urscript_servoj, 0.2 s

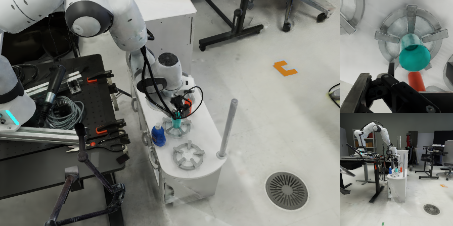R joints -5 63 6 -104 -3 175 -31, 604 35 104, 13 9 -99, -53 85 1, 74. Camera 358 -840 1202, 15 62 -77, 97 -23 1
servoj([-0.0806, 1.1079, 0.1016, -1.8217, -0.0538, 3.0597, -0.5452])
rq_move(39)

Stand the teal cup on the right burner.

servoj([-0.0898, 1.1068, 0.0998, -1.8226, -0.0684, 3.0568, -0.5600])
rq_move(37)
